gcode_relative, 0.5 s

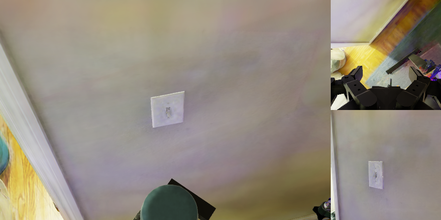R 378 -15 320, 13 0 -99, -64 -77 -9, 85. Camera 154 7 1091, 59 -5 -81, -9 -100 0

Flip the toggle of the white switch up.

G91 G1 X92.3 Y-25.0 Z-14.7 A-3.1 B-15.7 C9.6 S85.0
